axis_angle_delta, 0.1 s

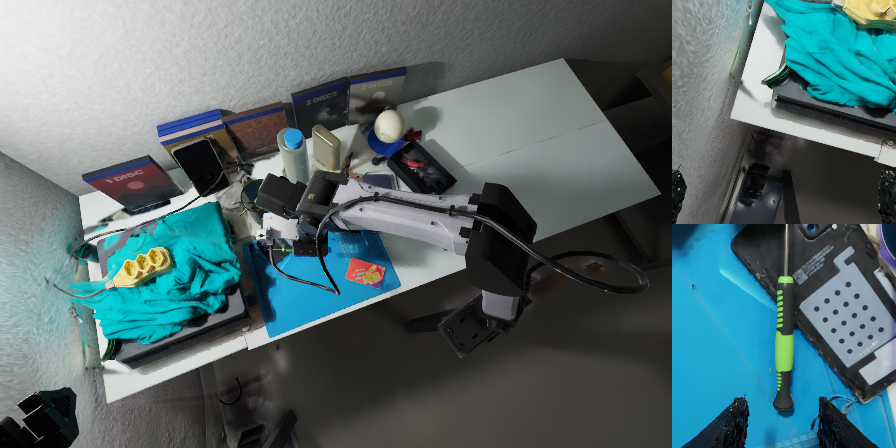R 344 -64 77, 10 14 -99, 83 -56 1, 36. L 276 359 308, 46 0 -89, 3 -100 1, 94. Camera 147 -1 768, 27 -19 -94, -56 -83 1

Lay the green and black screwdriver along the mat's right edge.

right position: 0.0 0.0 -0.3; rotation: -0.67 -0.74 0.06 0.1; gripper: 3.6
left position: 0.0 0.0 0.0
